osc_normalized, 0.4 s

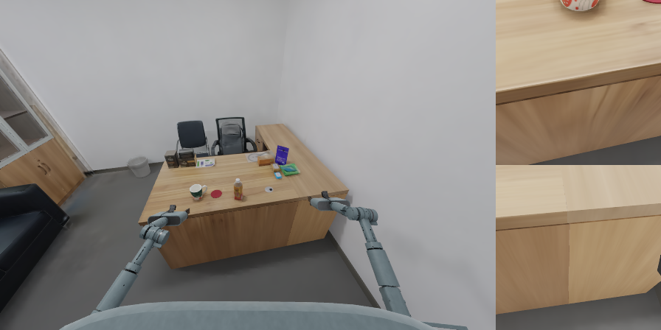R 657 -402 208, 80 1 -60, 2 -100 2, 88. L 606 399 154, 79 0 -61, 1 -100 2, 88. Base. Camera 21 1 908, 81 1 -58, 1 -100 0

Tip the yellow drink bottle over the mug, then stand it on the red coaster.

[0.000, 0.000, 0.000, 0.000, 0.000, 0.000, -0.99, 0.000, 0.000, 0.000, 0.000, 0.000, 0.000, -0.99, 0.131, 0.000, -0.019]
